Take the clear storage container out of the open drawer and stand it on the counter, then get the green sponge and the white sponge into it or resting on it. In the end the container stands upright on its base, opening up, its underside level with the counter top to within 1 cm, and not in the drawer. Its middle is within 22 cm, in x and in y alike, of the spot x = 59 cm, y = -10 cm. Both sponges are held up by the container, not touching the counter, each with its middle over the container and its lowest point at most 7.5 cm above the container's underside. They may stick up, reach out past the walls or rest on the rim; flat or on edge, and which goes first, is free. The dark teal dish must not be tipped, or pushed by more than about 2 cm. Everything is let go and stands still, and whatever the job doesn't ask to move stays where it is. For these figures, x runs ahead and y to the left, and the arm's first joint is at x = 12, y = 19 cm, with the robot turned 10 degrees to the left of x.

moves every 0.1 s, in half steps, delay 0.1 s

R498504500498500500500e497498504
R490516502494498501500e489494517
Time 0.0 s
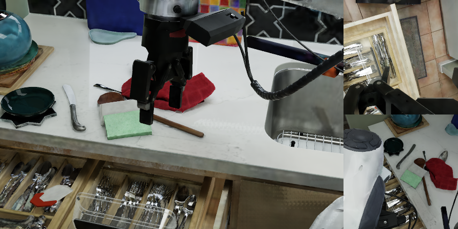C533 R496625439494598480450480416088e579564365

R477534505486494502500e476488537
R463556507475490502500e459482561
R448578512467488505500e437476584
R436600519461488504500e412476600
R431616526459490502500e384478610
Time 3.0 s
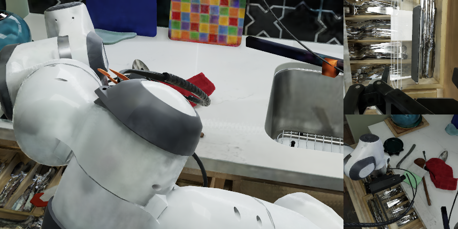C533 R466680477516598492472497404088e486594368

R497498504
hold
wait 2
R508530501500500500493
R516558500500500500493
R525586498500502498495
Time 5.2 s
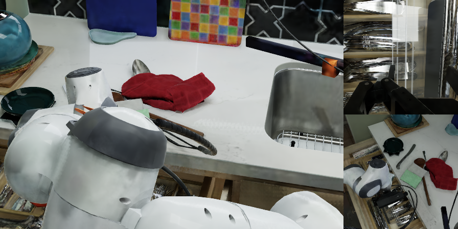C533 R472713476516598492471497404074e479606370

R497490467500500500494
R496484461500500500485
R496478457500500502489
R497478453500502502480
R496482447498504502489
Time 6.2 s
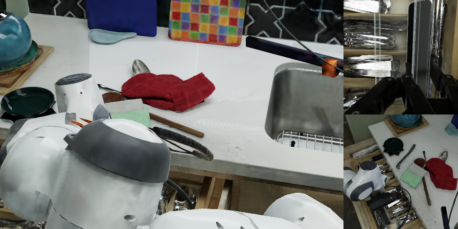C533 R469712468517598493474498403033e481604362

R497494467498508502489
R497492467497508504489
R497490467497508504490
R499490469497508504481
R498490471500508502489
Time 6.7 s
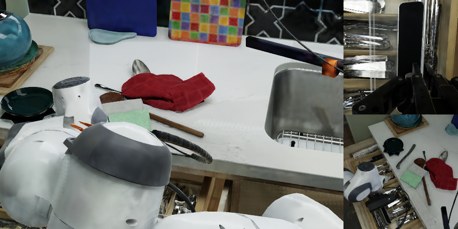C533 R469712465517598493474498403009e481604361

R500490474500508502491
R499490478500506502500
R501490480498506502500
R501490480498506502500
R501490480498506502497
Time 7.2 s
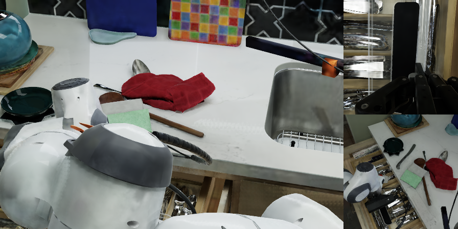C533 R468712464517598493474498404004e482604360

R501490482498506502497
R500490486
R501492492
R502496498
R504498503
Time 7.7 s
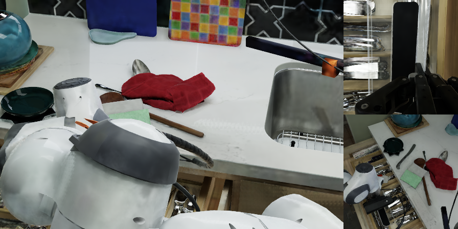C533 R468711462515598491471496404004e483602359

R503498505
R501500506
R501500506
R499500506
R499500506
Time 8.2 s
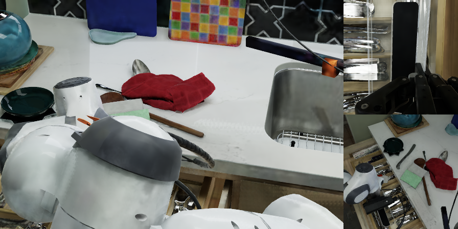C533 R469711461516598491471496404004e484600359

R499478508
R499458508502502500497
R500414512502514498497
R499380508500524498497
R497354506498530498497
R495346505498532498497
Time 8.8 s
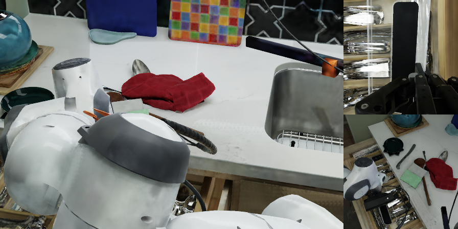C533 R471696466518598493462501407004e486598358

R495346505498534498497
R495350507499534496497
R498362514499534496497
R503372523499536494497
R512396540499538494497
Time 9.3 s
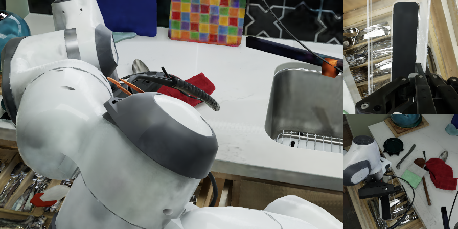C533 R474668470518598492442504419004e489592361

R522416556497542493497
R530444567497540493497
R534464572497538493497
R529480565497532493497
R523490562497530491497
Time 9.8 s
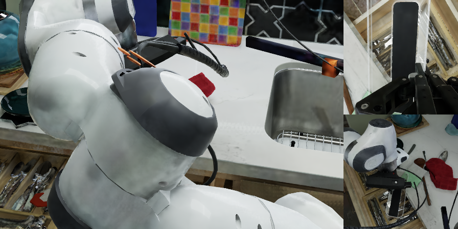C533 R484657484518598489422507437004e489591373

R521496562497530491497
R521498564495530491497
R524500566495532491497
R526502569495532491497
R528502571497532491497
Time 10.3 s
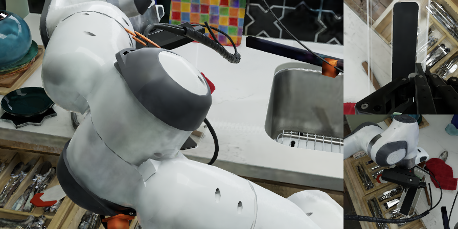C533 R493656498518597487411511456004e489592387

R528504569497532491497
R528508569496532489497
R528512567496532489497
R530516567496532489497
R533520566495532491497
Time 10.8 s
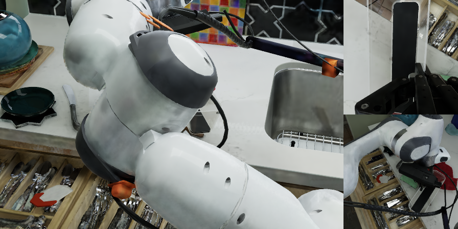C533 R505654512519597485404515478004e492594403

R533522566495530493497
R535524564495530493497
R537524562493532493497
R539526561493532493497
R540528559493532493497
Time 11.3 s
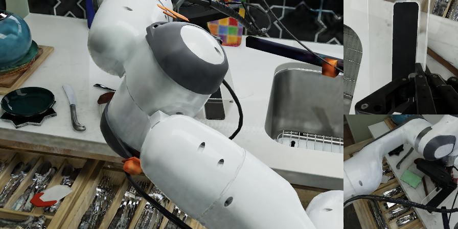C533 R518653524518597483402519501004e498598418

R542532557493530493497
R542534557493530493497
R519536537490520497497
R521542537490520497497
R522548540490522497497
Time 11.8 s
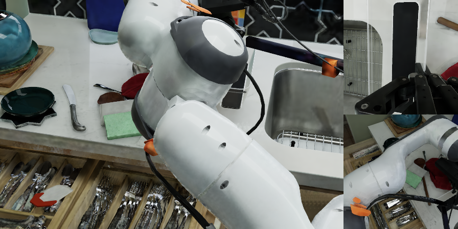C533 R531652534518597481405522521003e507602430

R519550537490520497497
R508576527490514499497
R494598515488508498497
R479594503488502500497
R472600500490498499497
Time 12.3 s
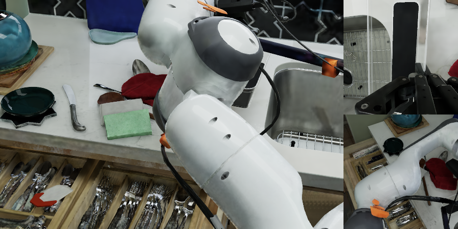C533 R538657539517596479408523532003e512605437

R472598500492496501497
R474596498492496501497
R475590494491498503497
R477576492493498503497
R477570492493498503497
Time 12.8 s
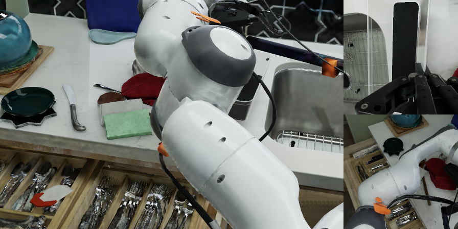C533 R537666541519596478409525532003e511609438

R475568490493498503497
R475568490493496505497
R475570490493496505497
R475570490493496503497
R477570490493496503497
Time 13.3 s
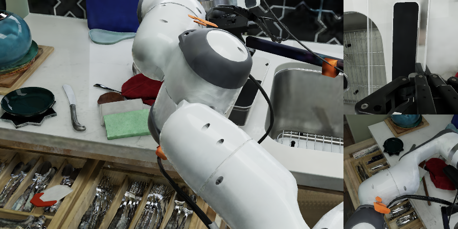C533 R537669541518596479409525532003e510610438

R477566489493496503497
R477560489493496505497
R477554489493496505497
R477552489493496505497
R479550491493496505497
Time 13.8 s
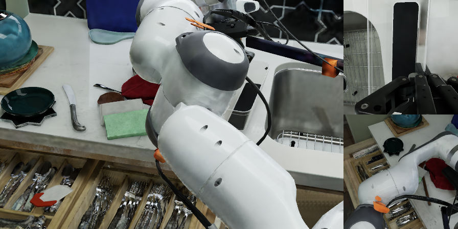C533 R537671541519596479409525532003e509612437

R477550490493496505497
R483544491494496501497
R491530493494496499497
R497514495
hold
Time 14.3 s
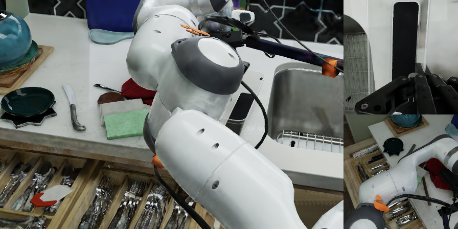C533 R534677540518596477408525531004e507614438

hold
hold
hold
hold
hold
hold
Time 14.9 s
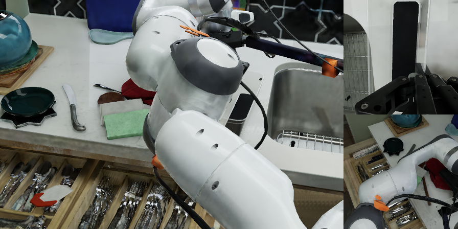C533 R534677540518596477408525530004e507614438

hold
hold
hold
hold
hold
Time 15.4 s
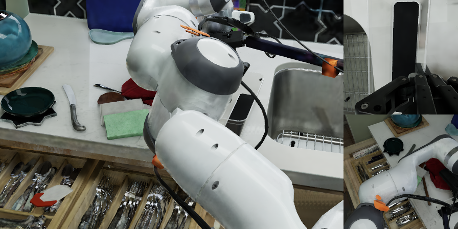C533 R534677539517595476408524530004e507614438

hold
hold
hold
R502498502500500500524
R502498502502500500524
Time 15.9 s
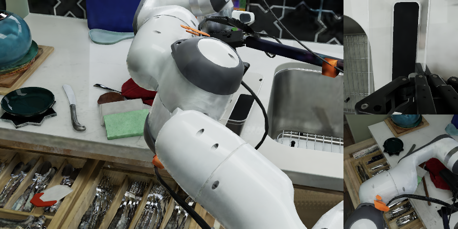C533 R534677539517595475408524530005e508614438

R502498502502500500521
R502500502502500500512
hold
hold
hold
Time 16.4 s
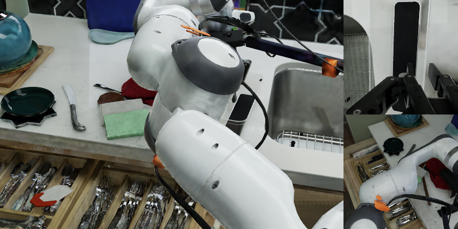C533 R534677539517595476408524530027e508614438

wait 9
R496500497
R496500499
R496500499
hold
hold
hold
hold
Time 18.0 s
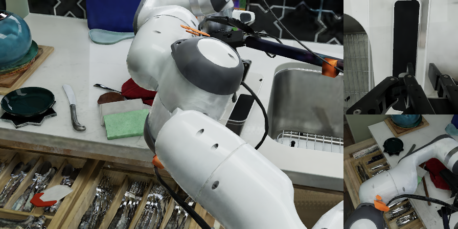C533 R534677540517596476408524530027e508613438

hold
R493464507
R487430516
R485416520
R487414516
R480438501495490495500
R470464487493474491500
R457484475492462489540
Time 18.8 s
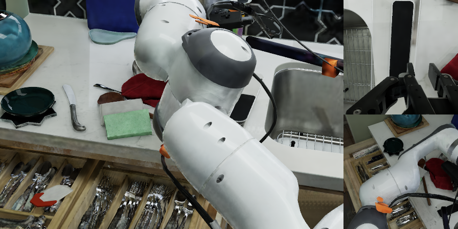C533 R530665543516597480405521524027e510611438

R450494468490454486540
R450496466492450485540
R456494467494448485540
R462494468494448485538
R464494468494448487529
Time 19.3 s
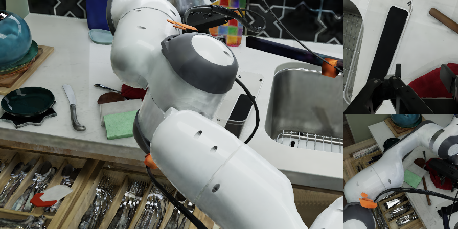C533 R518665538527595483404526492069e502610431

R466496469496450487519
R468494469496450487510
R466494469496450489500
R464492468496448489500
R464492470496448489500
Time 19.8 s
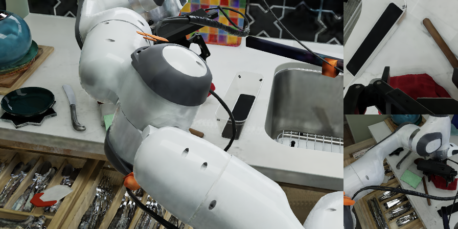C533 R508665533536593491413530460088e492610420

R464490470496448489500
R462490470496448489500
R460488472498448490500
R460488472497450491500
R460486472497450491500
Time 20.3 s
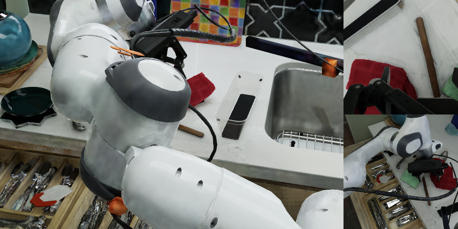C533 R498666528542591502433532433088e485609408

R460486472495448491500
R458486471495448491500
R458486471495448491500
R456486473497448493500
R456486473497448493500
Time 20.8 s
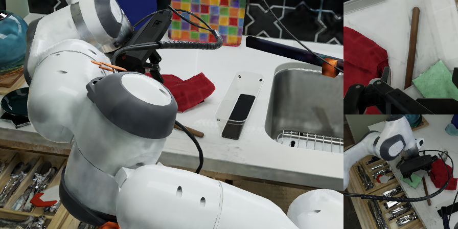C533 R488667523543589514461532414088e481608396

R456486473497448493500
R456484473497448493500
R454484473495448493500
R457484475497452493500
R463482480497456495500
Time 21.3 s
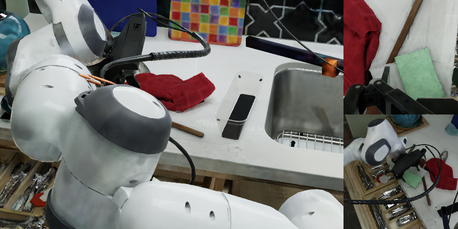C533 R477667518540588526492531405088e480606385

R468484483497464495500
R481482491498476498500
R485482494498480498500
R486482498498482500500
R484482498498480500500
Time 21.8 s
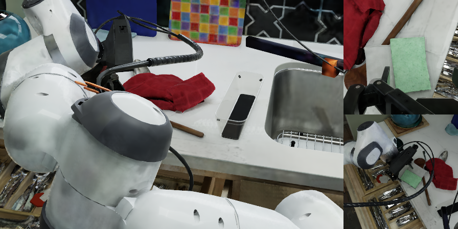C533 R473667515538587531510529405088e480605379

R482482495500480500500
R481484495500482500500
R479484493498482500500
R484484496498486500500
R488484500500490500500
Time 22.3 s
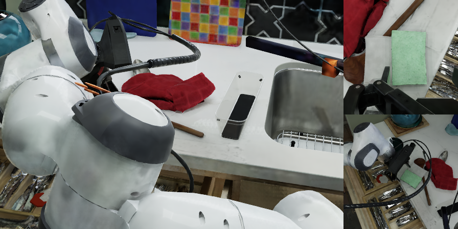C533 R470667514535587534520528406088e480604376

R493484503
R495486503
R495486503
R495484503
R493486503
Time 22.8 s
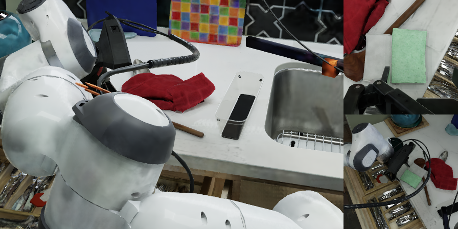C533 R470667514535587535522529407088e481603376

R494490501
R496494501
R496498501
hold
hold
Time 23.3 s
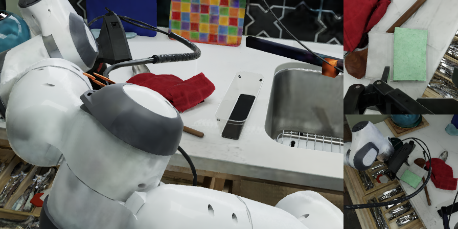C533 R469665514533588535523528407088e482600376

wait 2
R501500504
R501498504
R501498504
R501498504
R501500504
R501500504
R503500505
R503500505
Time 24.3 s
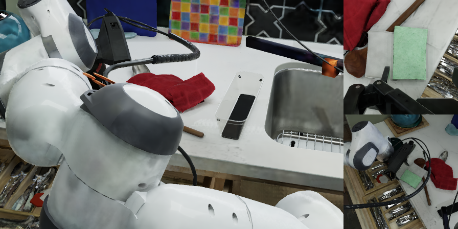C533 R469665514533588535522528407088e482600376

R504500503
hold
hold
hold
hold
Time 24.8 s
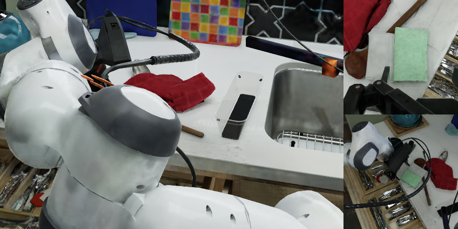C533 R469666514534587535522529407088e481601377

hold
R508522513500502502500
R516546527500504502500
R519564537
R519572537
R514566530
R507554521
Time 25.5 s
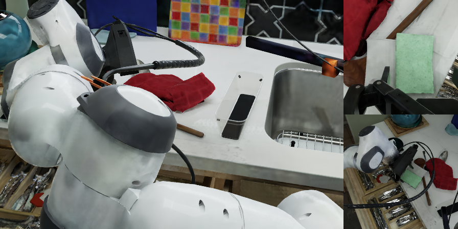C533 R474674519536587534520529406088e480604381

R502544514
R499536510
R499530508
R499528508
R501528506
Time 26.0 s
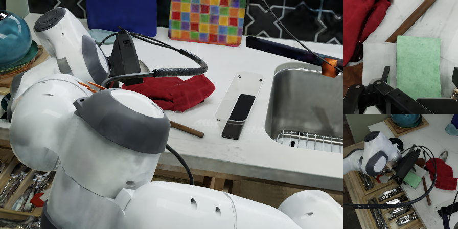C533 R475679521536587535520529406088e479607383

R501528506
R501528506
R501524504
R500518502
R498514500
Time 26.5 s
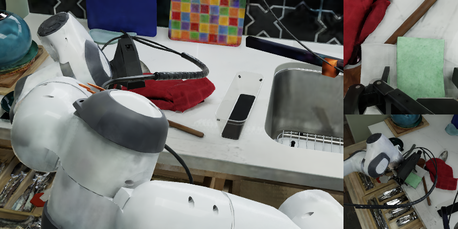C533 R476682523536587534519529406088e479608384

R496512499
R496512499497496504500
R498510500
R500508498
R502504498
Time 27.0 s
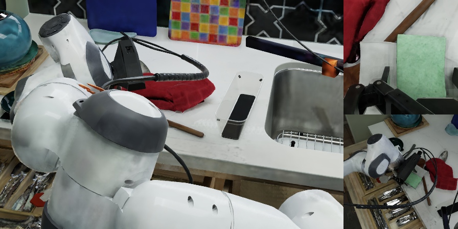C533 R475683523535587534520529406088e479608385

hold
hold
R500500498500500500465
R498500498500500500465
R498500498500500500468
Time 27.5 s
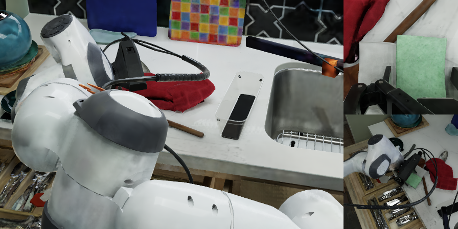C533 R476684523535587534520529406074e479608385

R498498498500500500479
R498500498500500500487
R498500498498500500488
R498500498500500500488
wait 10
R511472496498502500490
R519446493
R543410496496508501490
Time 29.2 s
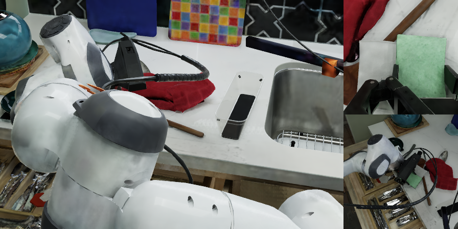C533 R476682523534587535520530407065e479607385

R565382496492512501490
R583392498488516502490
R589414499484518502490
R585440503484518502490
R588464507484518502490
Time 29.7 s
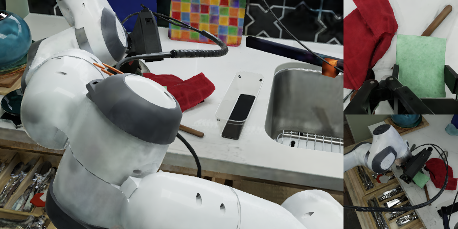C533 R490666523537589528511526404065e482601387

R589476511484520500490
R593482514484522500490
R569482512486518500490
R569482514486518500490
R571482513486518500490
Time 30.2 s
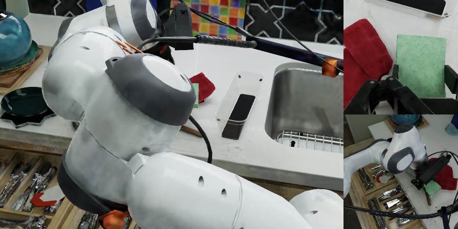C533 R506665525539591516498519402065e486599395

R581484514486520500490
R565484514488518500490
R569486514486518500490
R571484513486520500490
R581484514484524500490
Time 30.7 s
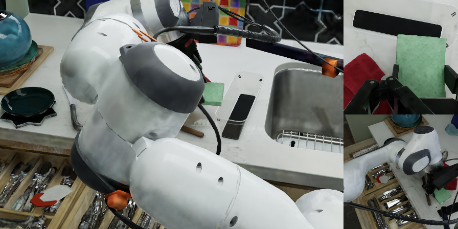C533 R521665527540592506486512402065e489599404

R565484514486520500490
R565486514486522500490
R561486513488520500490
R557488511488520500490
R551488510488520498490
